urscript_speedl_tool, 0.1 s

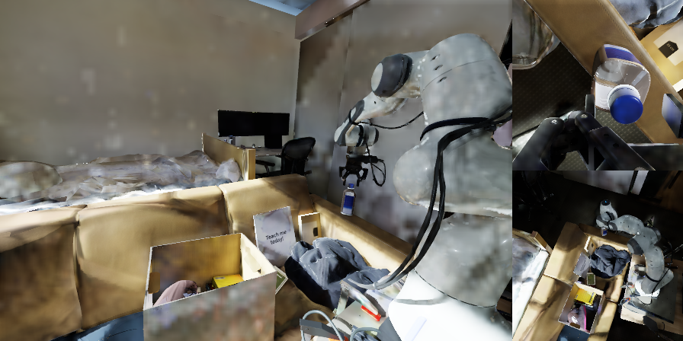R 526 344 934, -1 100 -2, -97 0 23, 64. Camera 766, 0 27 96, 100 -1 0

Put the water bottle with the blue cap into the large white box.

speedl(in_tool([0.000, -0.001, 0.020, 0.00, 0.00, 0.00]), a=5)
rq_move(82)
